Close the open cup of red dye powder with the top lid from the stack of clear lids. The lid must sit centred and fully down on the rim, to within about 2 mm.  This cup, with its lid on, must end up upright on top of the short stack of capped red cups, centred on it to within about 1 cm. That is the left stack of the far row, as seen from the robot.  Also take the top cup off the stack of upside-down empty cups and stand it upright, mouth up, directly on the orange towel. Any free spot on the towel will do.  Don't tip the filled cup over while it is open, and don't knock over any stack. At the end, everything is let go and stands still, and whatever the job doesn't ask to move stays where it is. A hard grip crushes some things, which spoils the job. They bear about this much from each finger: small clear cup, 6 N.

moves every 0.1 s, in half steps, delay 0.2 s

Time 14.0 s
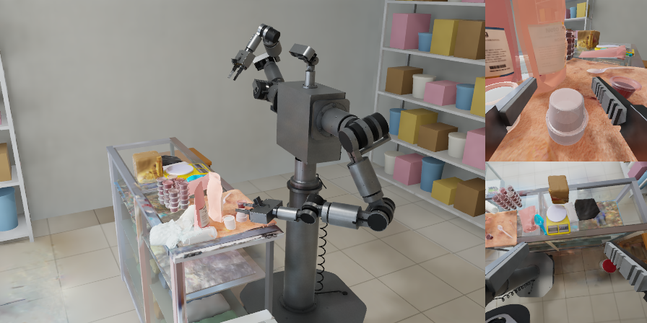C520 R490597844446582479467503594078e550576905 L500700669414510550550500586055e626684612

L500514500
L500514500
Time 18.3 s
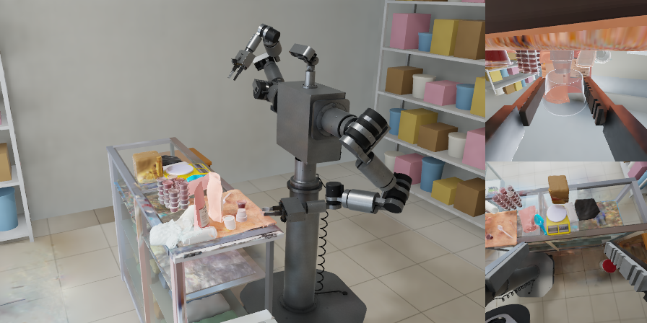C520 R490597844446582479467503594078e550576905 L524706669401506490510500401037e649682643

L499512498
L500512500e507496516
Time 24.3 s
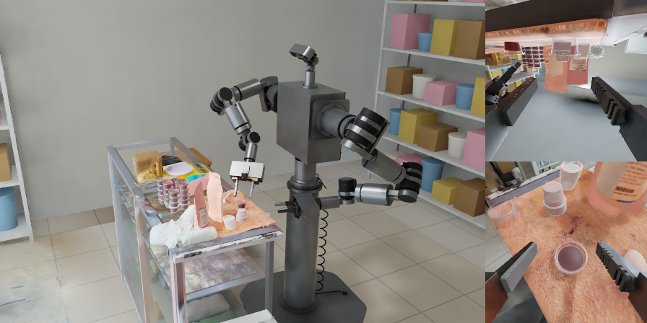C520 R503700697482567428403500525061e482608785 L538701670401506489511500401055e663673645

R496514500
R492528501
R495524502
R498518501e490534513
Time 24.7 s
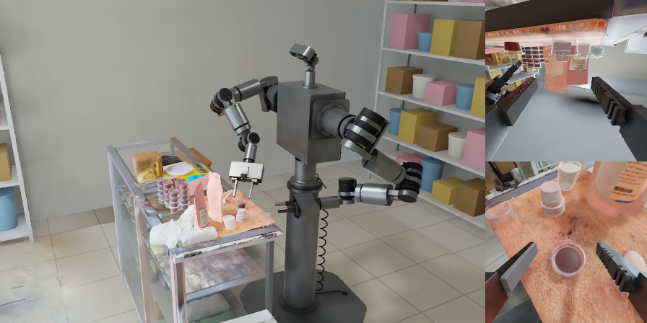C520 R502702697481567428403500525061e482609785 L538701670401506489511500401055e663673645

R500516500e489536514
R500516500
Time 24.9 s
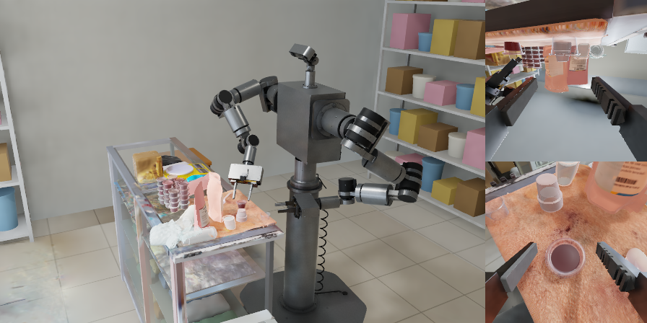C520 R502704697482567428403500525061e481612786 L538701670401506489511500401055e663673645

R500510500
hold
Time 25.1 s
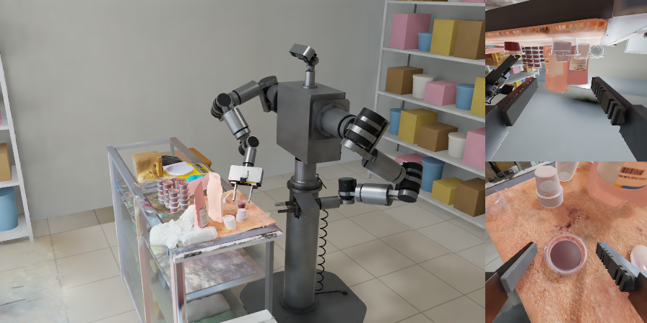C520 R502706697482567428403500525061e480616787 L538701670401506489511500401055e663673645

hold
hold
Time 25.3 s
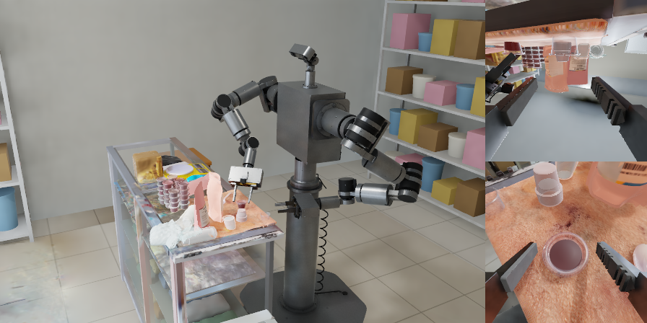C520 R502707697482567428403500525061e480617787 L538701670401506489511500401055e663673645

R500500500500500500483
R500500500500500500483
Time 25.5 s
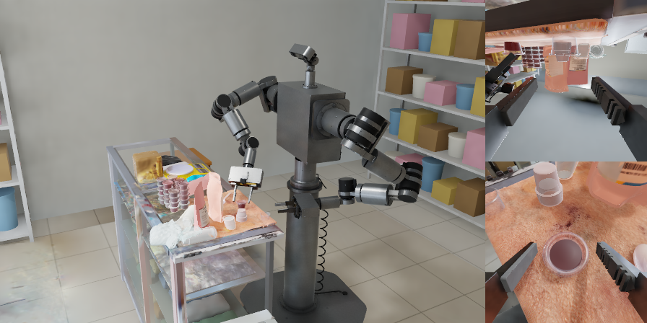C520 R502707697482567428403500525061e480617787 L538701670401506489511500401055e663673645

R500500500500500500495
hold
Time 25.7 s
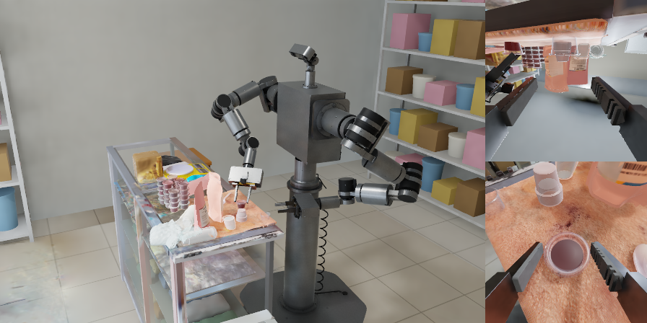C520 R502707697482567428403500525048e480617787 L538701670401506489511500401055e663673645

hold
hold
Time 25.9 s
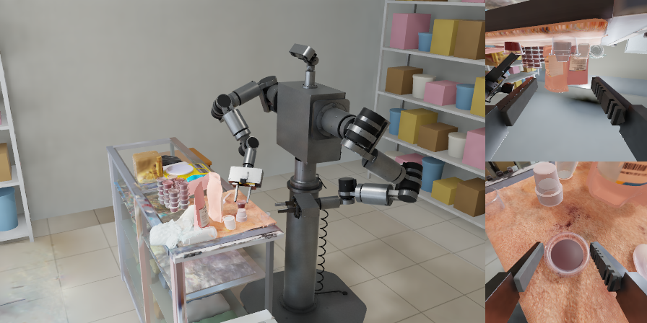C520 R502707697482567428403500525048e480616787 L538701670401506489511500401055e663673645

R497474499500500500506
R496450500
R457436501
R423428503500498500500e465440555
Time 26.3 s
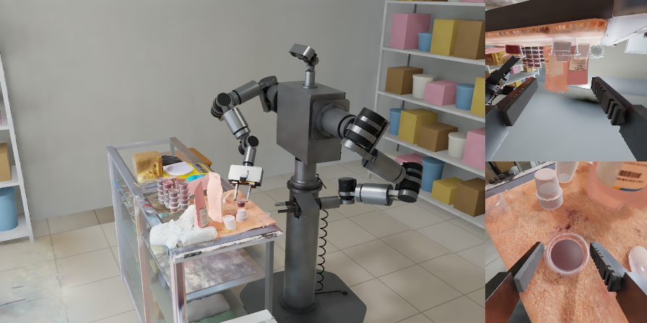C520 R501703697482567428403500525047e480613788 L538701670401506489511500401055e663673645

R402432506500496500500e463446566
R394440507
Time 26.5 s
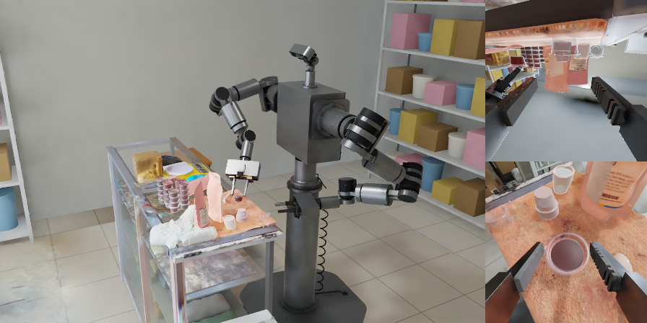C520 R496696697482567428403500524047e477607791 L538701670401506489511500401055e663673645

R391442506500498500500
R391444504
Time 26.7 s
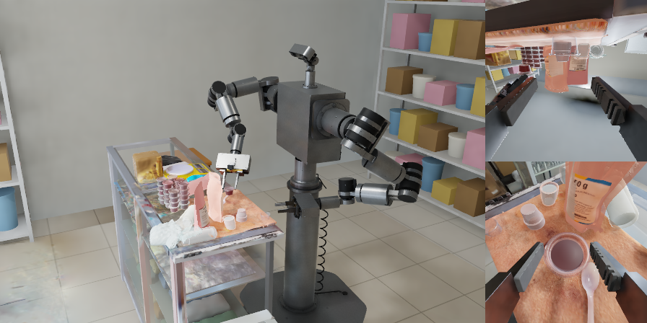C520 R485689698484567428403501523047e474601798 L538701670401506489511500401055e663673645

R388448499500496500500
R389454496
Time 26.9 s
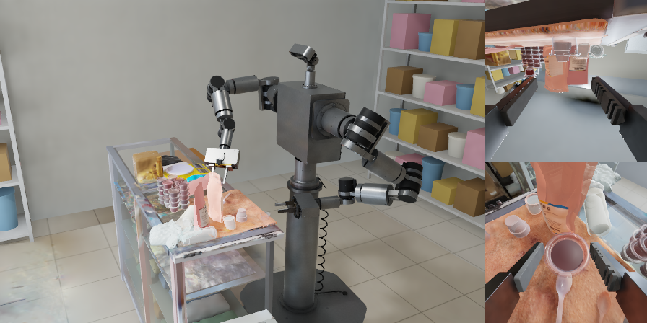C520 R473683698484568428402501522047e472596803 L538701670401506489511500401055e663673645

R389462490500496500500
R386468484
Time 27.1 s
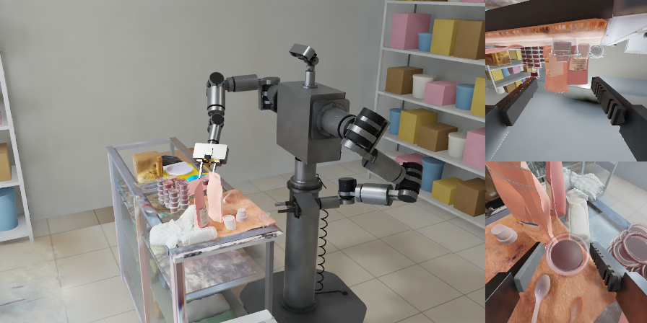C520 R461678698485568428402501520047e472593806 L538701670401506489511500401055e663673645

R394480483500496500500
R406490480
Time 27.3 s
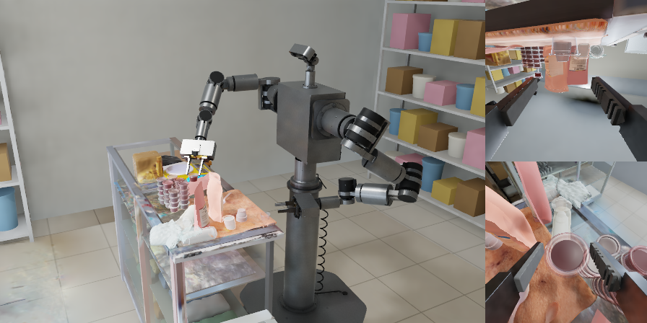C520 R447674697486567427402500519047e472593806 L538701670401506489511500401055e663673645

R439506485499496498500e517540453
R472518490e513534466
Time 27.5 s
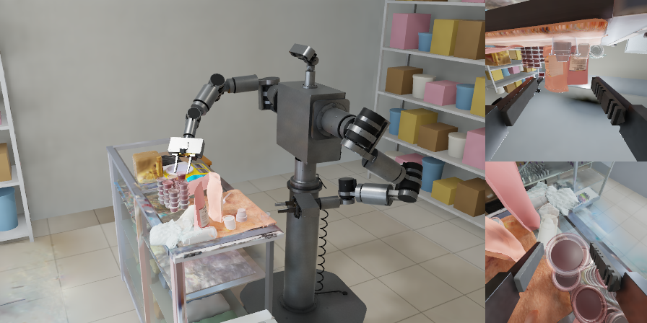C520 R435671695486567427402500518047e473596802 L538701670401506489511500401055e663673645

R489518494
R497518499
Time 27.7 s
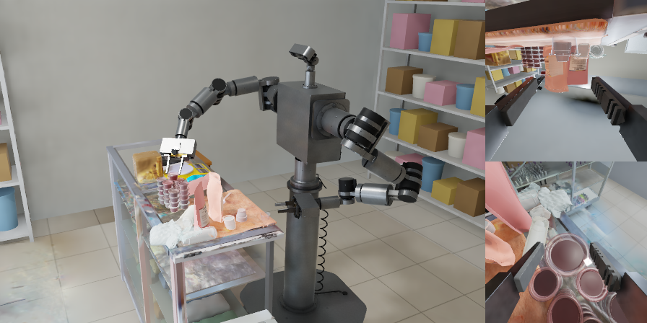C520 R429672693488567427401500516047e474600798 L538701670401506489511500401055e663673645

R500510500
hold
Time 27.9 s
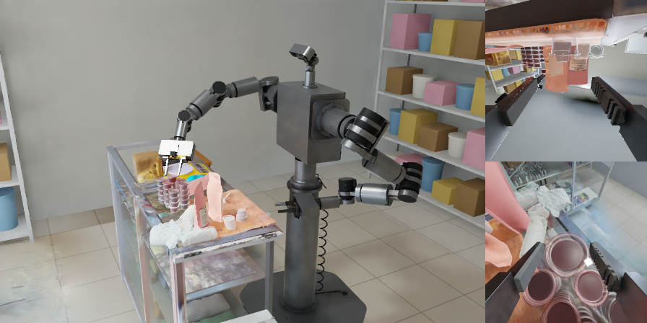C520 R429674693488567427401500516047e475603796 L538701670401506489511500401055e663673645

hold
hold
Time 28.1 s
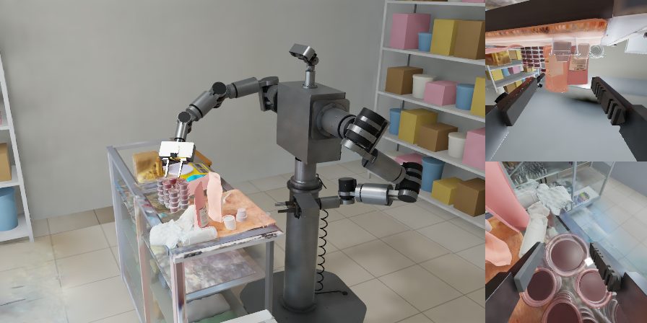C520 R429675693488567427401500516047e475603796 L538701670401506489511500401055e663673645

R500514496
R501530493
R502530495
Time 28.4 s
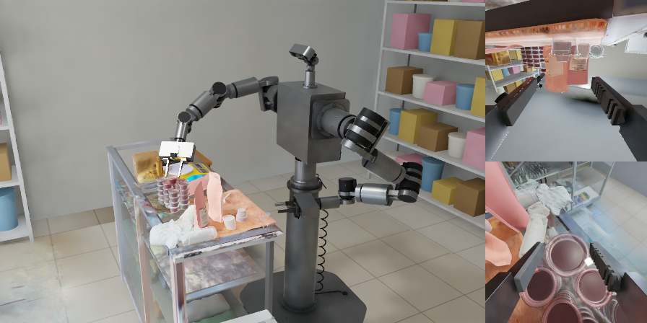C520 R429676693488567427401500516047e475604796 L538701670401506489511500401055e663673645

R501522497
R502516499
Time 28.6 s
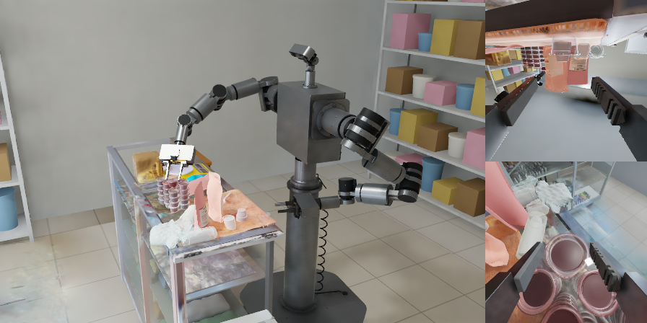C520 R429679692488567427401500516047e475607795 L538701670401506489511500401055e663673645

R500516500
R500508500
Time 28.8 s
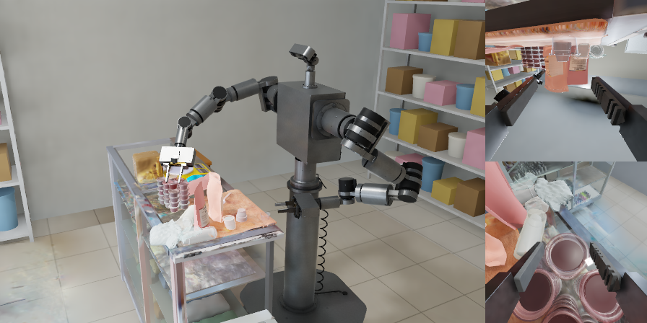C520 R429681692489567427401500516047e475609794 L538701670401506489511500401055e663673645

hold
hold
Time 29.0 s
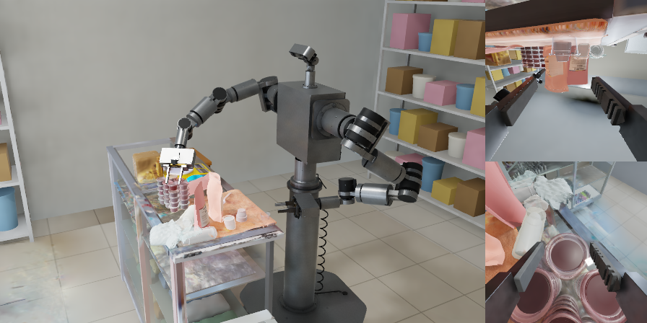C520 R429683692488567427401501516047e475610794 L538701670401506489511500401055e663673645

hold
R498506501
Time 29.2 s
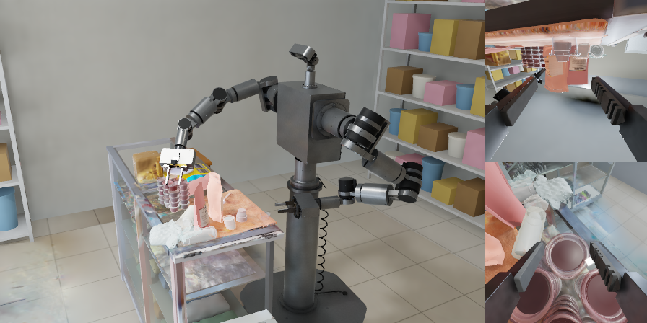C520 R429683692488567427401501516047e475610794 L538701670401506489511500401055e663673645

R498510501501502502500
R500510500
R500510500
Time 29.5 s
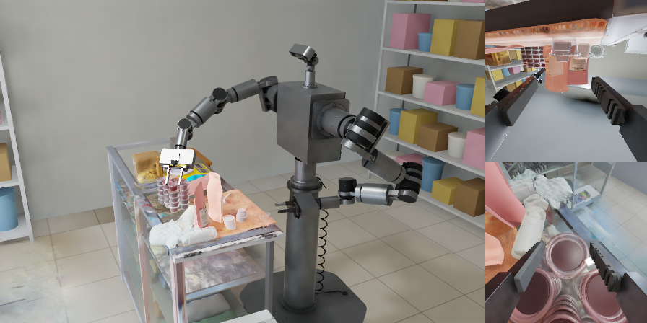C520 R429684692488567427401500517047e475610794 L538701670401506489511500401055e663673645

R498506501
hold
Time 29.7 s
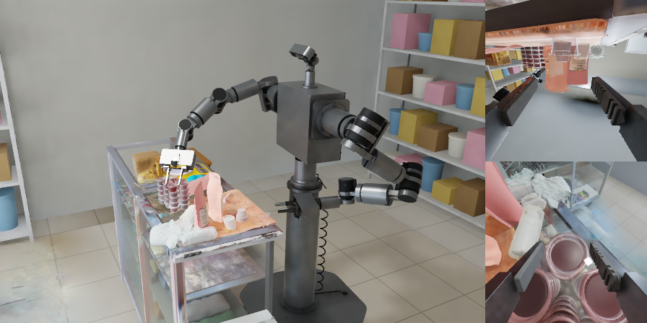C520 R429685692487567427401500517047e475611794 L538701670401506489511500401055e663673645

hold
hold
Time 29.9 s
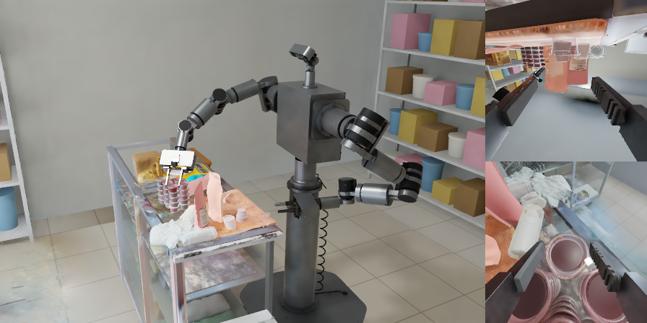C520 R429685692487567427401500517047e475611794 L538701670401506489511500401055e663673645

hold
R500500500500500500514
R502500499500500500508
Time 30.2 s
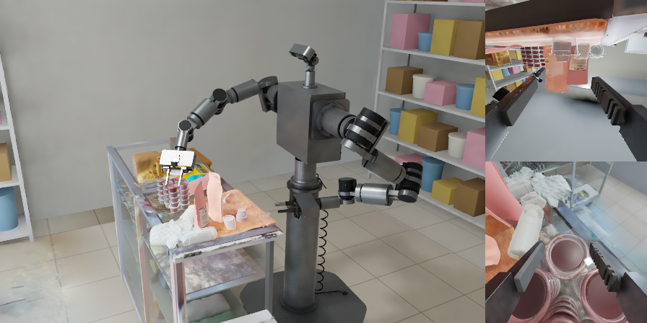C520 R429685692487567427401500517047e475611794 L538701670401506489511500401055e663673645

hold
hold
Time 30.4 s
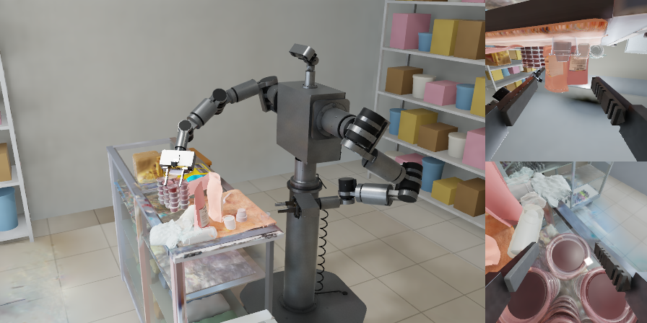C520 R429685692487567427401500517057e475611794 L538701670401506489511500401055e663673645

hold
hold
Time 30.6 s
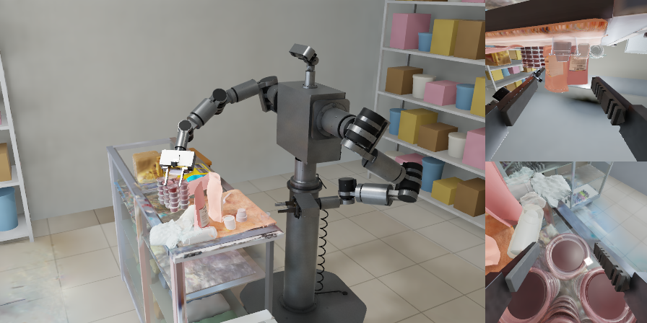C520 R429685692487567427402500517056e475611794 L538701670401506489511500401055e663673645

hold
R500480504
R501458508
R502442530
R506436550
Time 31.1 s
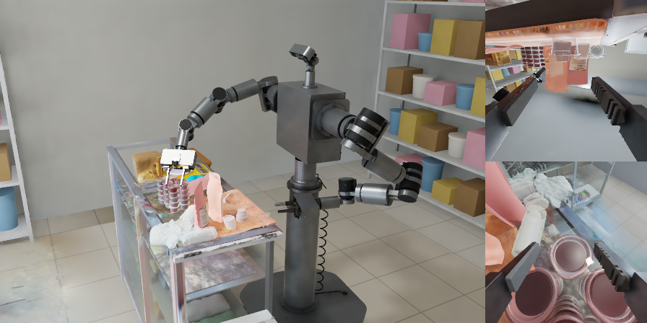C520 R430683692488567427401500517056e475608795 L538701670401506489511500401055e663673645

R502448549
R501462541
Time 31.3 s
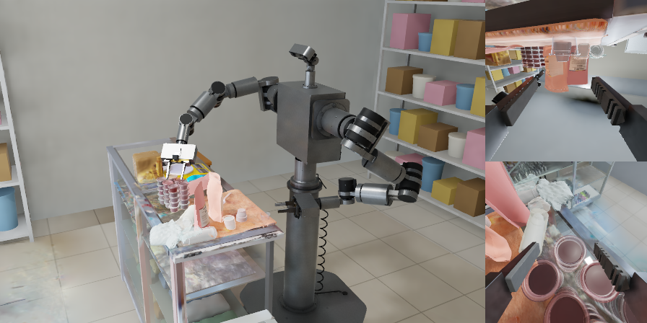C520 R431677696488567427401500517056e473601800 L538701670401506489511500401055e663673645

R501480522
R498494505
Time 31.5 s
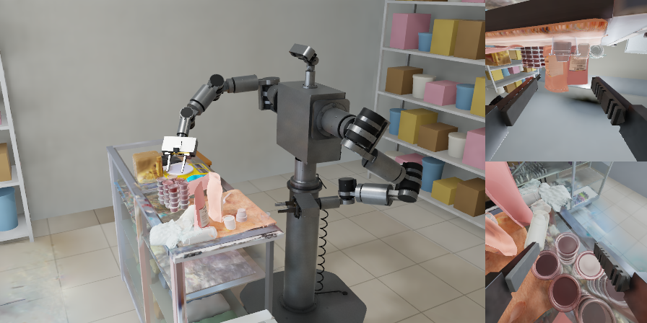C520 R431671701488567427401500517056e471595806 L538701670401506489511500401055e663673645

hold
hold
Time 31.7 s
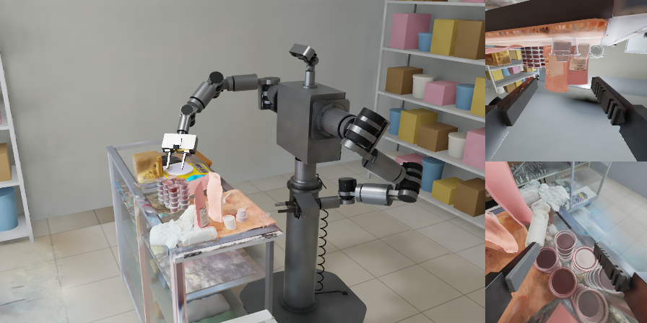C520 R430670703487567427402500518056e471593808 L538701670401506489511500401055e663673645

hold
hold
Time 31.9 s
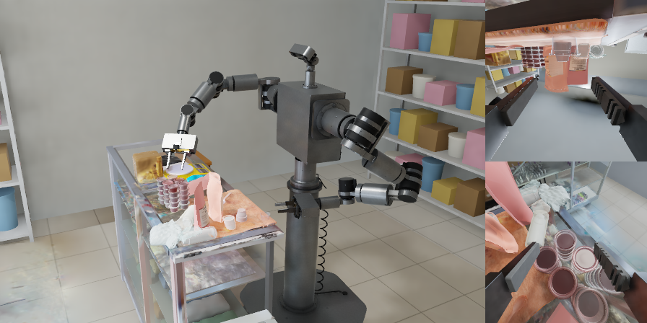C520 R430670703487567427402500517056e471593808 L538701670401506489511500401055e663673645

hold
hold
